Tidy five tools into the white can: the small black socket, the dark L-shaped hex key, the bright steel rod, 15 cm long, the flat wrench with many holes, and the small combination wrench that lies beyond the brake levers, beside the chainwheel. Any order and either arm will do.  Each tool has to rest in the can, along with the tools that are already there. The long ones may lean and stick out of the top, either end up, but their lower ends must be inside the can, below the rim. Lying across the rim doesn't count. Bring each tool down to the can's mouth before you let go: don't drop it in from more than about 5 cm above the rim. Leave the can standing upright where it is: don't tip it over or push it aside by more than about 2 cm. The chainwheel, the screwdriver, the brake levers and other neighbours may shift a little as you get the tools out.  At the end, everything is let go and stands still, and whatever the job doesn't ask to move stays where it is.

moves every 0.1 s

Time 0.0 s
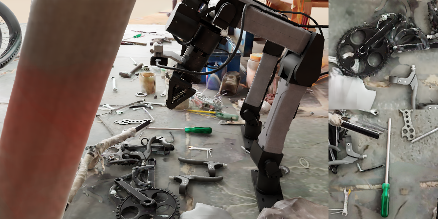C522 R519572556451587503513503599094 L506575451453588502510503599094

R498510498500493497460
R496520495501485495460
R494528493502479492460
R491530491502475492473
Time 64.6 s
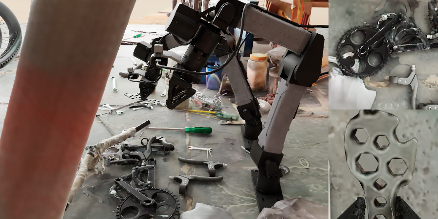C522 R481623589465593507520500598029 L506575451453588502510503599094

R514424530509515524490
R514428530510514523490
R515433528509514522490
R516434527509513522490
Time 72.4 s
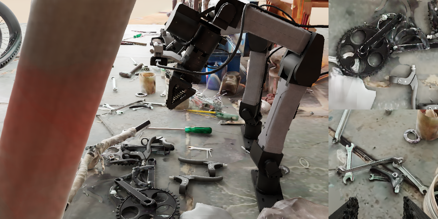C522 R496590607444560558579517559040 L506575451453588502510503599094

R490530466481519492500
R490529466482519492500
R490529465482519492500
R491530466482519492500
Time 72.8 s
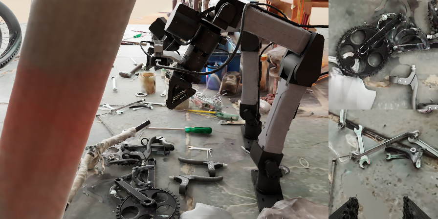C522 R487594594453572552586526543040 L506575451453588502510503599094

R491530465482519492500
R493531464483519491500
R493531464483519491500
R493532464483518491500
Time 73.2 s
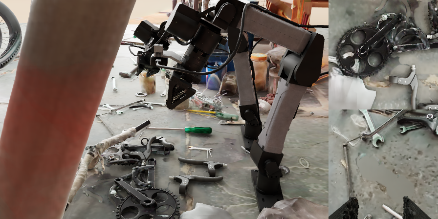C522 R479597584458579545590531529040 L506575451453588502510503599094

R494532464483518490500
R494532463483518490500
R493533460483517490500
R494534458482516490500
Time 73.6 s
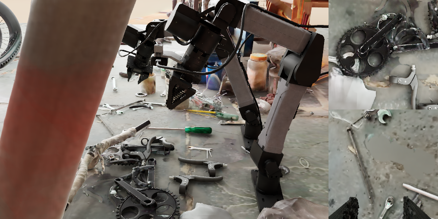C522 R471601574464585538593534511040 L506575451453588502510503599094

R494535458482515490500
R495536458481515490500
R496536459481515489500
R504532470486511489500
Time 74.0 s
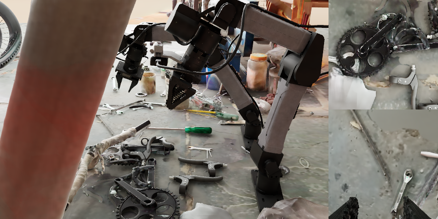C522 R462606561467591526593536492040 L506575451453588502510503599094

R506532472487510489500
R508532474488510489500
R503531474489509490500
R506531478491507489500
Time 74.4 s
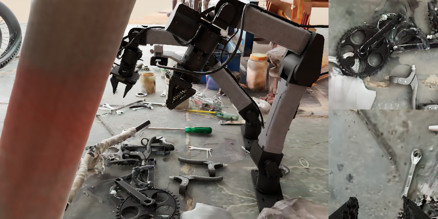C522 R458610555468593518591536480040 L506575451453588502510503599094

R509532481492506489500
R511531485493506490500
R511530487494505490500
R511532488494504490500
